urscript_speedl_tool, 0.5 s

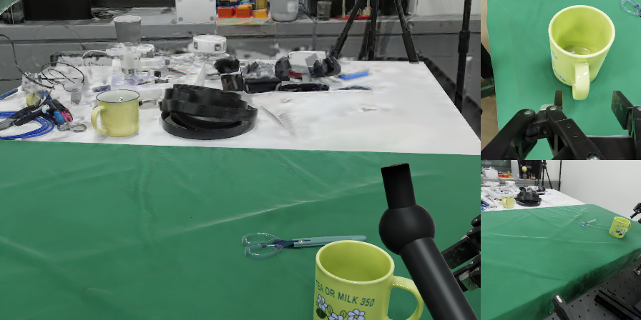R 223 362 534, -67 71 23, 33 0 95, 54. Camera 464, 0 40 92, 100 0 0

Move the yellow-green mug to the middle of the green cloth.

speedl(in_tool([-0.002, 0.001, 0.072, 0.00, 0.01, 0.00]), a=5)
rq_move(109)
